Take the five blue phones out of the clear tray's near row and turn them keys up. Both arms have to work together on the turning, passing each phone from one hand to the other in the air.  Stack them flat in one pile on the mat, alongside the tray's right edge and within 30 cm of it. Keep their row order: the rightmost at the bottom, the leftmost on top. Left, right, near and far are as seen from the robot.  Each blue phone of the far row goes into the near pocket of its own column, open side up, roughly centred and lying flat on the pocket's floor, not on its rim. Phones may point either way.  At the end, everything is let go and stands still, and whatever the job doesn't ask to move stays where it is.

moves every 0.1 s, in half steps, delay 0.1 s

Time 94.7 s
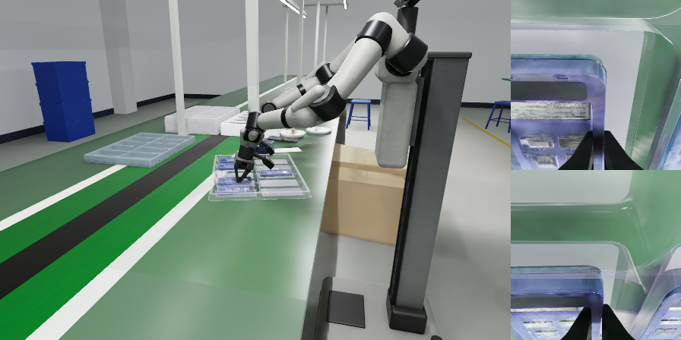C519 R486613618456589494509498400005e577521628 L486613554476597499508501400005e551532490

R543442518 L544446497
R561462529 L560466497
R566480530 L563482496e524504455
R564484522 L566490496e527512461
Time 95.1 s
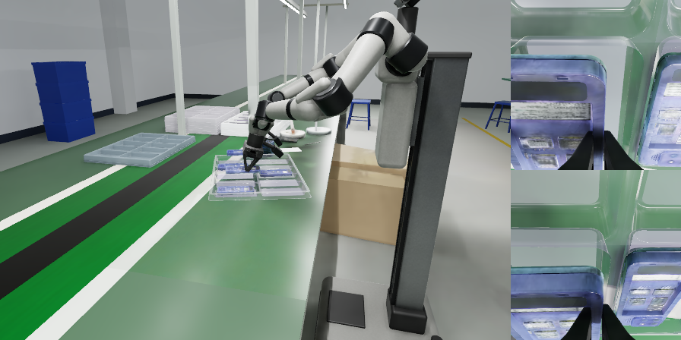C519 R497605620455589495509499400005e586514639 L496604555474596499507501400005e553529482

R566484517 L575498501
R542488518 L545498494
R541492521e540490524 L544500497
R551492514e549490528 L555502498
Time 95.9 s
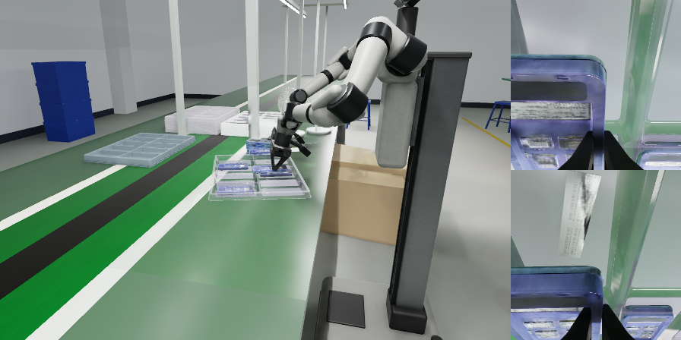C519 R518605623455589495509499400005e604508650 L518605556474597499507501400005e560532473

R547518507 L552522504
R542520514 L543518500
R521506509 L521506498
R505510504 L505510497
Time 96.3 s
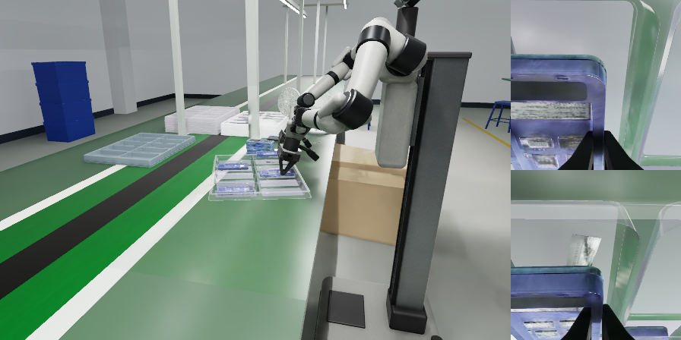C519 R527609624455589495509499400005e607508651 L527609557475597500507501400005e563535473

R496516502 L499516498
R498520501 L502520499
R496516500 L503514505
R493512499 L501510511
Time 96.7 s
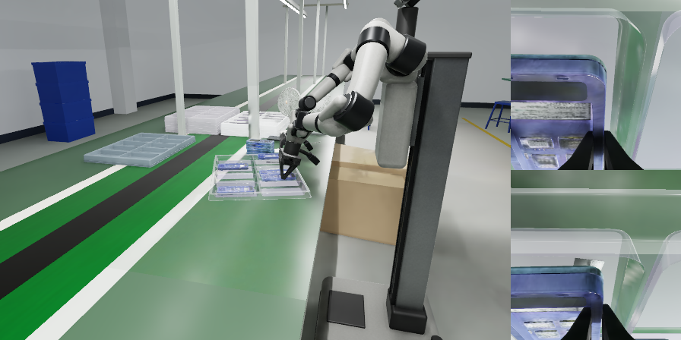C519 R527613624455589496509500400005e608510651 L526613556475597497508499400005e564536473

R493510499e500518500 L501510506
R496510500e503518501 L503510505
R498510501 L501508506
R501512497 L502508508
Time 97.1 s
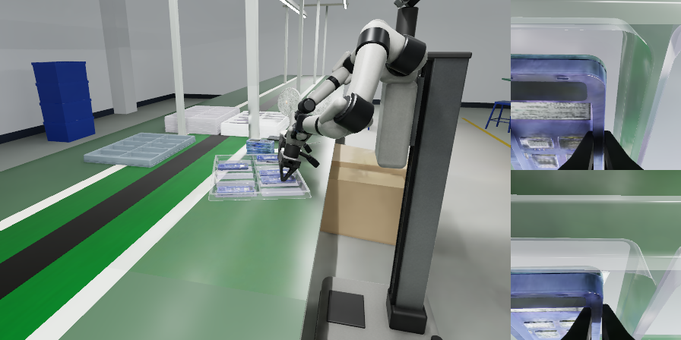C519 R527615624455589496508500400005e607512651 L526615555475597497508499400005e564537473

R496504500 L502502508
R493498499 L504500507
R494498501 L501498506
R496498500 L501498506
R495498498 L501498506
R496498500 L501498506
R496498500 L503498505
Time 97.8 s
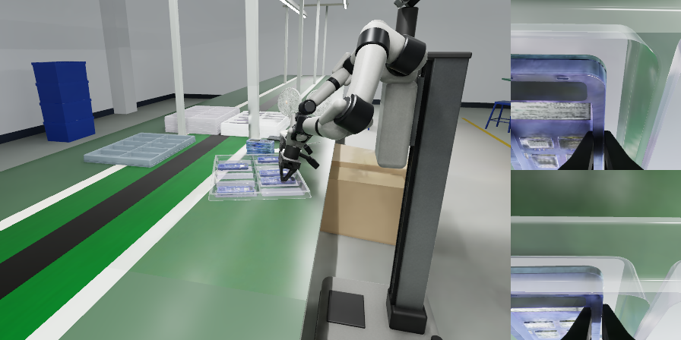C519 R527616624455589496508500400005e607513651 L526616556475597498508500400005e564538474

R496498500
hold
hold
hold
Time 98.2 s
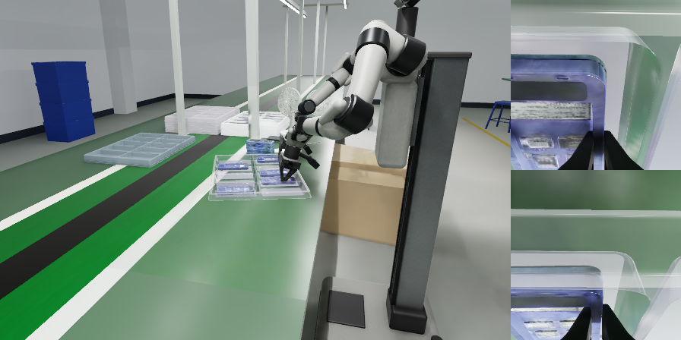C519 R526616624454589496509500400005e607513651 L526616556474597498508500400005e564538474

hold
R500500500500500500514 L499498503502500499514
R500500500500500500509 L498498501502500499509
R500500500500500500506 L500498500500500500506
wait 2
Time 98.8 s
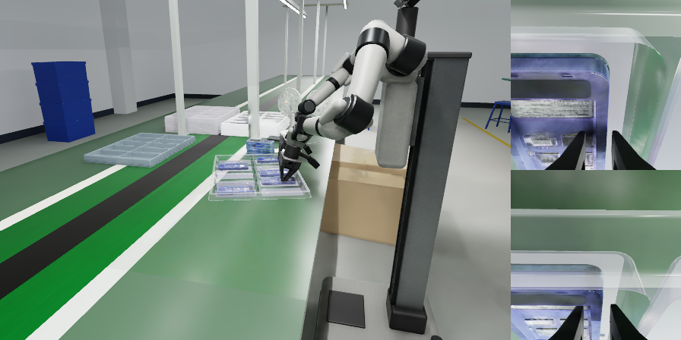C519 R526616624454589496508500400014e607512651 L526616557474597499508501400014e564537473

L498500496
R500470500 L497472495
R499442498 L497442495
R476438485501500497500 L473442478
R458454477 L446458459
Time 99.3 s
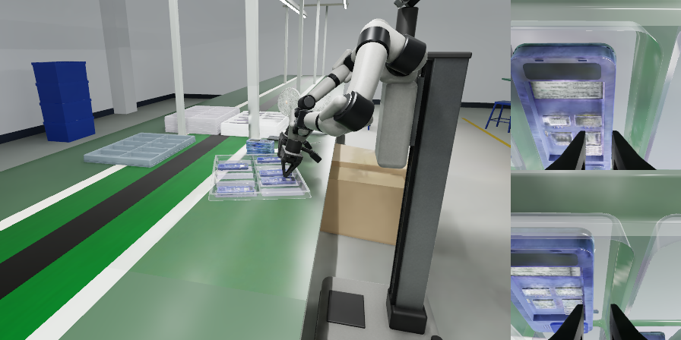C519 R525608623455589496509499400014e607510651 L527608558475597501507503400014e563534472

R446464459 L436466448
R466480471 L463480470
R464486476 L460486472
R458490473503502496500 L452486465
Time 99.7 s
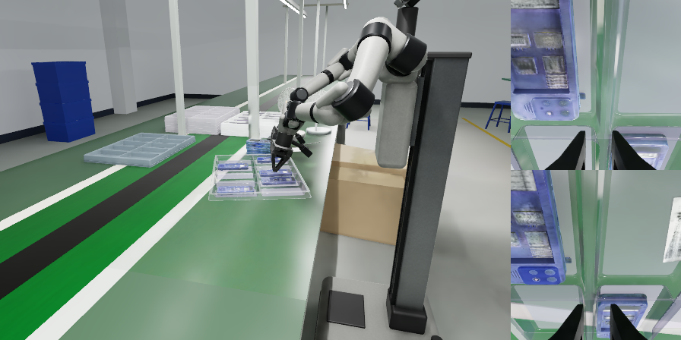C519 R517603617456590495509499400014e601510649 L518603551475597499507501400014e562528469

R441482457e456532478 L432480450
R457482462e472526486 L453484466e502490490
R467498468500500496500 L458492468e502498495
R468512470502502490500 L455498463
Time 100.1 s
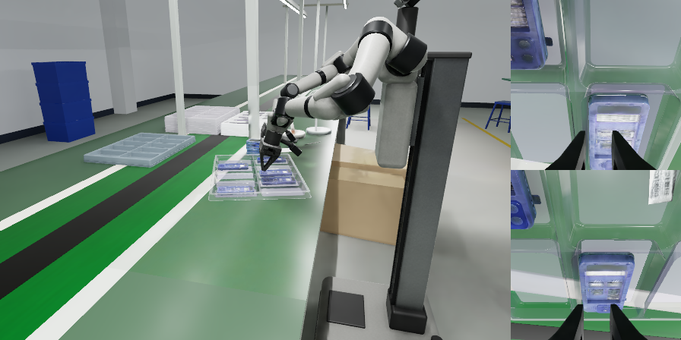C519 R507600610457590496509500400014e594514645 L506599544473596499507501400014e561524468

R444496455 L443498453
R458488459 L460494467
R463506470 L458502477
R462522480 L459516479
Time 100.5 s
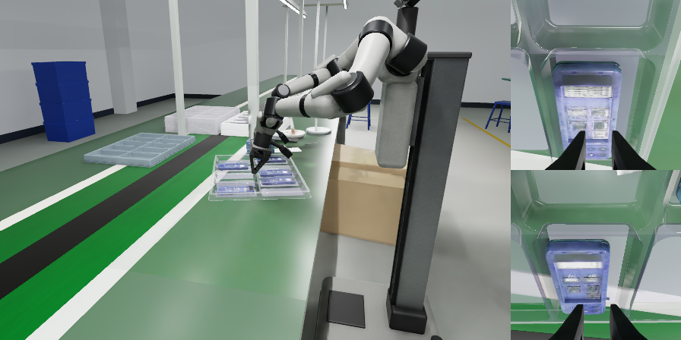C519 R497600604458591496508499400014e586518639 L498601536475597498507500400014e560524468

R459520474501500497500 L456520474
R469516464 L465512485
R484510479e485520481 L479504495
R494516492e494520489 L486508499
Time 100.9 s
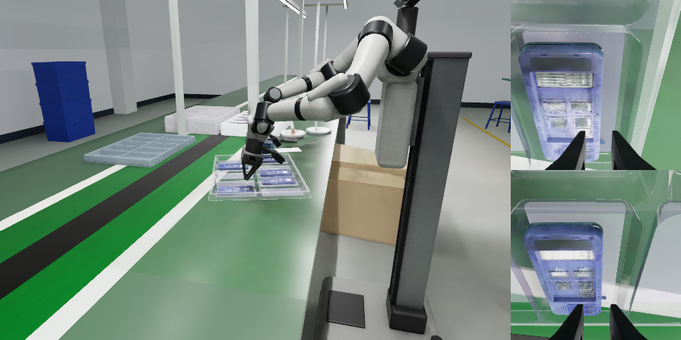C519 R490602600458591496508499400014e581521633 L492605532476597498509500400014e559525470

R499526498 L488514502
R500526496 L489518501e502524508
R496518493 L491514500e503522505
R495514496 L499518498
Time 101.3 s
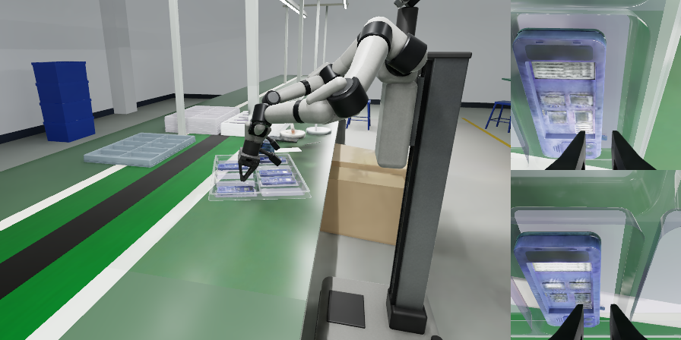C519 R489606600459591497508500400014e579524631 L489606532474597499508501400014e558528471

R495512496 L501520497
R498514496 L497514499
R496514497 L496512502
R496512497 L496512500
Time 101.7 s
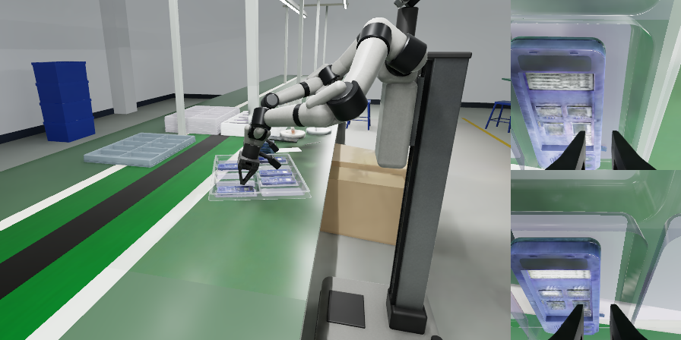C519 R488609600459591497508500400014e578525629 L489609532474597498508500400014e558529472

R498508496 L497508499
L497504499
hold
hold
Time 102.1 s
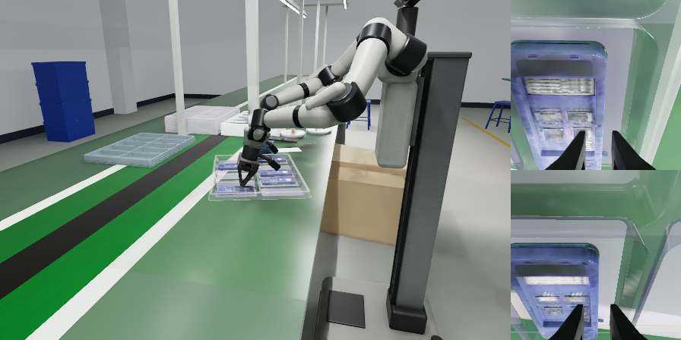C519 R488610600459591496508500400014e577526628 L489610532475597498508500400014e558530473

hold
R496512500500500500507 L495512496501502502507
R490518498500500500507 L495520496500504500507
R491520496500500500505 L498524496499502498504
R492514493 L496516500
R493510495 L495510503
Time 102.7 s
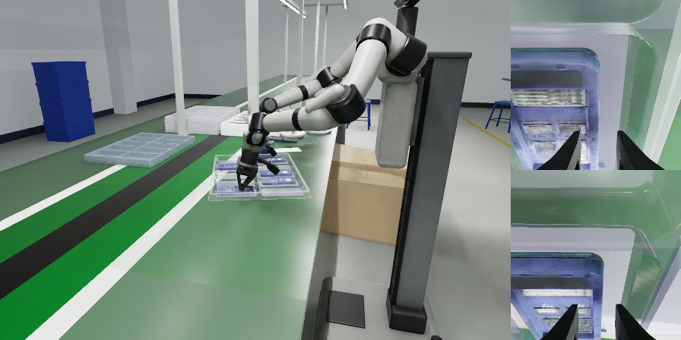C519 R486613600459591497508500400019e576527625 L488614531474597498506500400020e558532474

R495510498 L496510500
R495512498 L498512501
R496512497 L498512501
R495510496 L498512501
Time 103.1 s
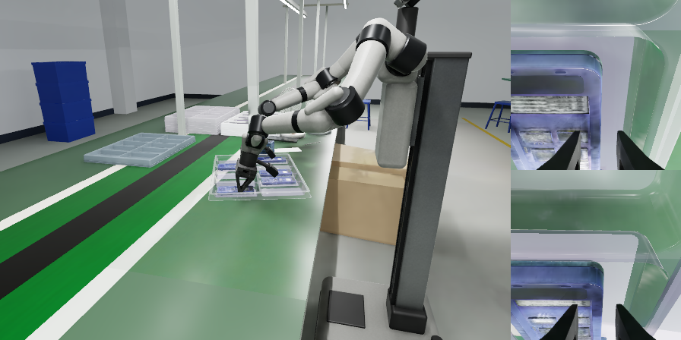C519 R485615600459591497508500400020e575528623 L488616531474597498506500400020e558533475

R495506496 L497508499
hold
hold
hold
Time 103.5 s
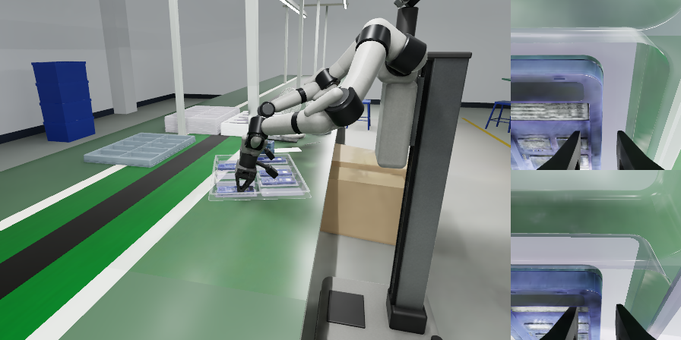C519 R485616600459591497508500400020e574528622 L487616531474597498506500400020e558533476

hold
R501502497500500500480 L500502500501500502480
R501500497500500500480 L500502500501500502480
R503502496499500498493 L501504497500500500494
R502500499499500498495 L502504499
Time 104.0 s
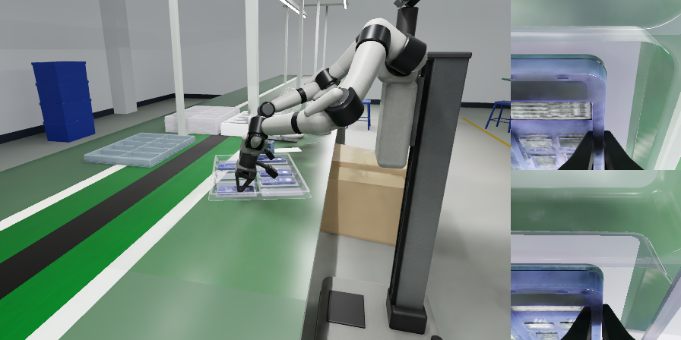C519 R484616599459591497508500400005e574528622 L487616532474597499506501400005e558533475

R502502499500500500495
R500500500500500500495
R503470496 L502472495
R502442495 L502444490
R522436504 L525440491
R546448518 L542448493
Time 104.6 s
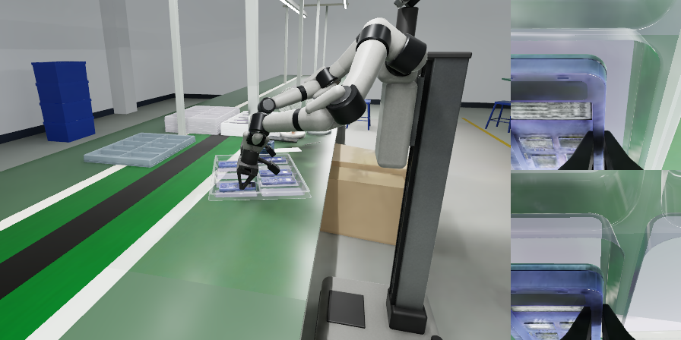C519 R486608595459591494508497400005e577526627 L489609532474597501506502400005e559530472

R563468528 L557464497
R569484531 L565482495e528488463
R569488527 L570492494e531496465
R573496522e560498549 L576502498
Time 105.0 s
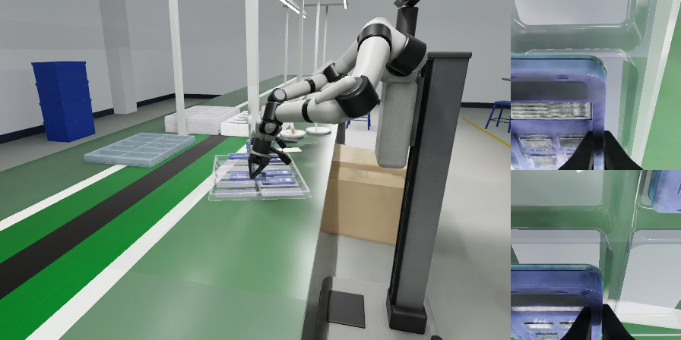C519 R500603597459591495509498400005e586523637 L502604533473596501505502400005e564526464

R548500522e542504532 L547500495
R551504518 L548500497
R561500517 L560502497
R574502519 L577506504
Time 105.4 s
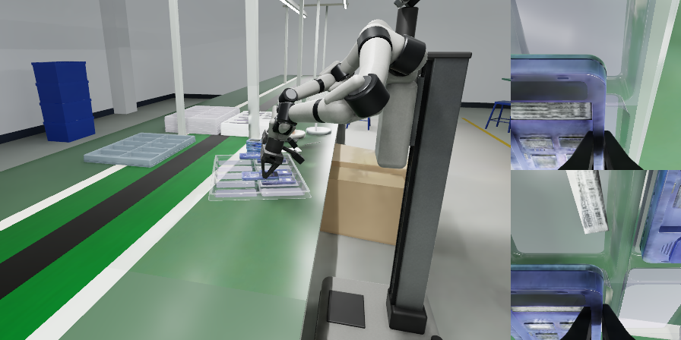C519 R511603598459591495509499400005e595522644 L513603534473596501505503400005e568525460

R552506520 L548506497
R544514519 L541514496
R546518514 L544520497
R551522511e540506515 L557526501
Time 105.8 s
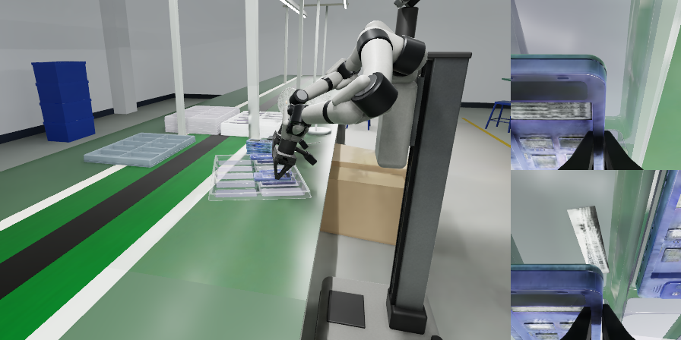C519 R521606600459591495508499400005e602520648 L523606535473596501506503400005e571524458

R546522514e536508512 L545520499
R524508510 L520508496
R506510511 L507512496
R498514508 L502518495
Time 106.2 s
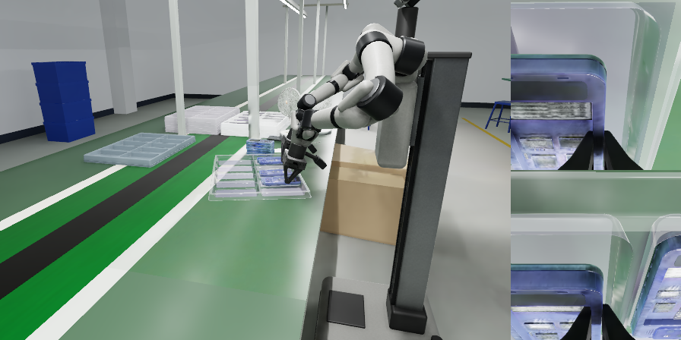C519 R528610601460592496508499400005e607522650 L528609535474596501505502400005e574526457

R500518504 L503522496
R497516504 L504518503
R496512500 L502514504e492498506
R496510500 L502512504e490496507
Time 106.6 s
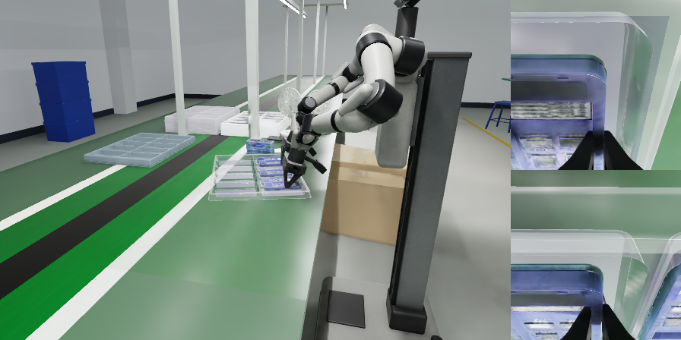C519 R528613602460592496508500400005e607523649 L530614534475597499506500400005e574528457

R498510501 L495506503
R496510502 L488502507
R496508502 L493506504
R496504502 L496502505
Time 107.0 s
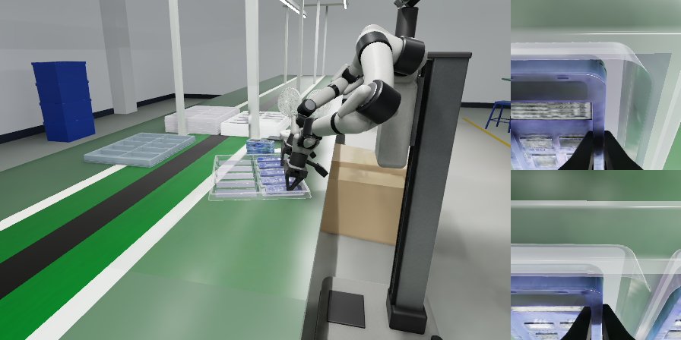C519 R528616602460592496508500400005e607525649 L530616534475597499506500400005e573528458

L495498503
L495498503
L495498503
L495498503
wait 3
R500498500500500500514 L497498504500500500514
R500498500500500500508 L496500502500500500509
R501500502500500500506 L498500501500500500506
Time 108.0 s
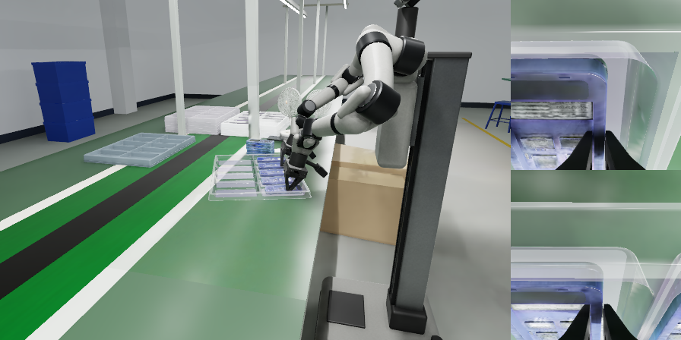C519 R528616602459591496508500400013e607525648 L529616534475597499506500400013e573528458

hold
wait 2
R500470500 L499472503
R498442501 L499442503
R488422507 L488420502
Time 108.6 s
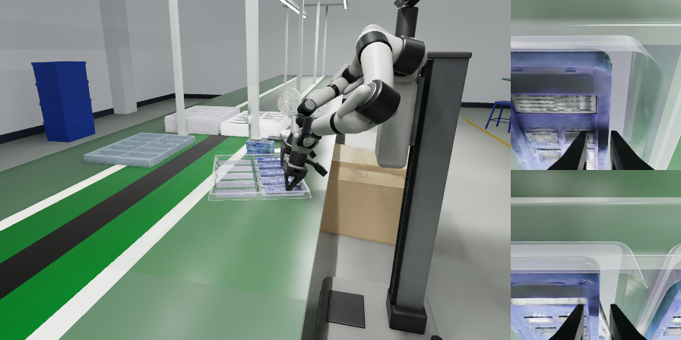C519 R528611601459591495508498400013e607522649 L530611536475597501505503400013e572526458

R480420513 L477420494
R470420516 L466420496
R465420514e494476506 L464420501
R480454509e497492504 L476452497
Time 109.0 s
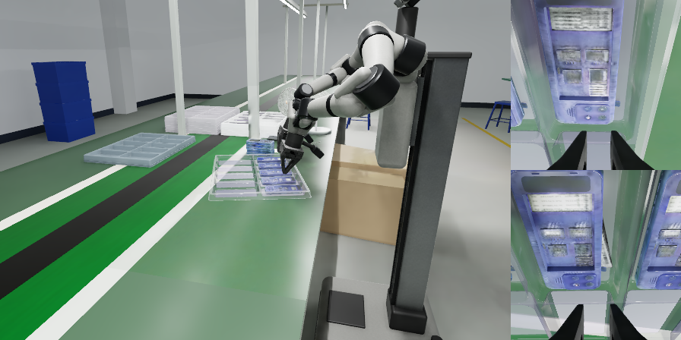C519 R522595603459591496508499400013e606515651 L524596537475597501506502400013e570519457

R499488503 L491480496
R515510499 L507498492
R508504502 L508500494
R505502502 L508500494
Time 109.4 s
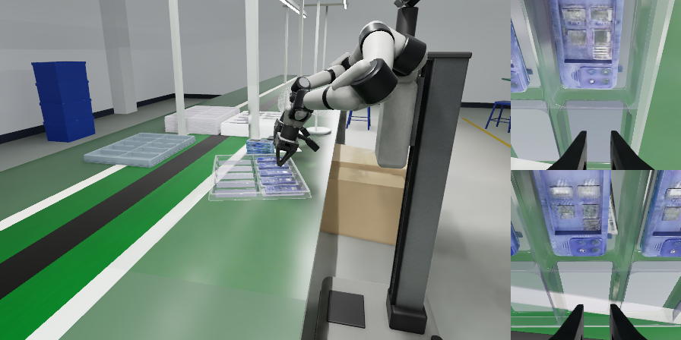C519 R520593603458591496508499400013e606514651 L521593537473596501506502400013e569516457

R505502502 L506500494
R505502502 L504500495
R504502500
hold
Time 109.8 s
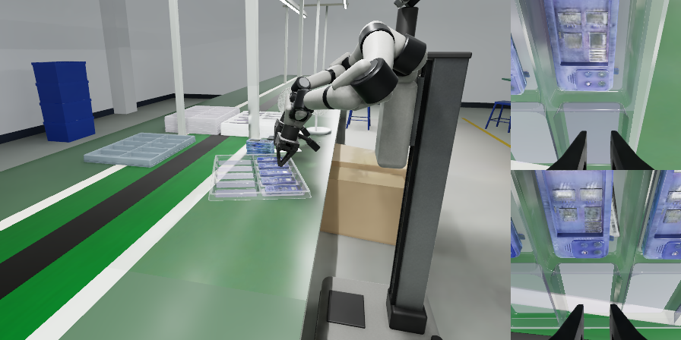C519 R521593604458591497508500400013e606514651 L522593536473596500506501400013e570516457

hold
hold
hold
hold
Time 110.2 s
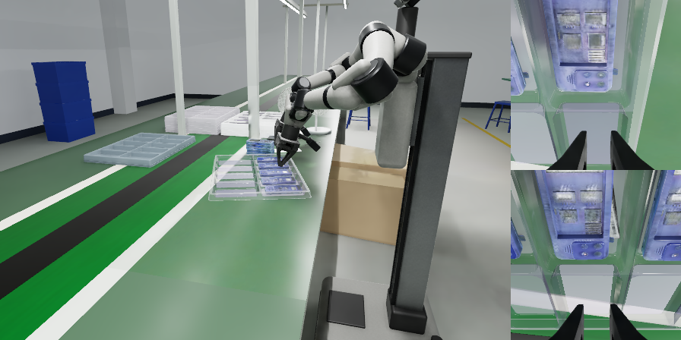C519 R521593604459591497508500400013e606514651 L522593536473596499506501400013e570516457

hold
hold
hold
hold
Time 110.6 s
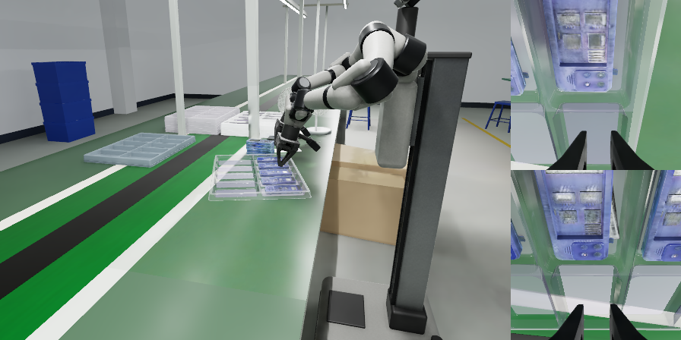C519 R521593603459591497508500400013e606514651 L522593536473596499506501400013e570516457

hold
hold
hold
hold
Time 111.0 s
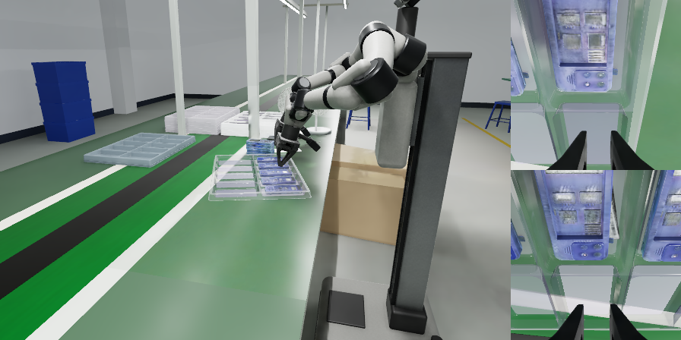C519 R521593603459591497508500400013e606514651 L522593536473596499506501400013e570516457

done
